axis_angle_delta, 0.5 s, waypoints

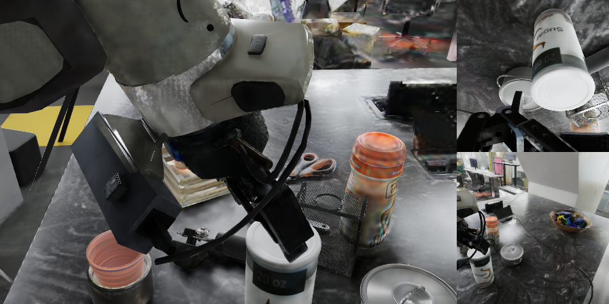R 470 34 203, 40 10 -91, -25 97 0, 89. Camera 353 -280 494, 20 83 -52, 97 -23 0

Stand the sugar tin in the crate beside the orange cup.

position: -3.8 -0.8 -0.2; rotation: 0.27 -0.94 -0.20 5.9; gripper: 8.9
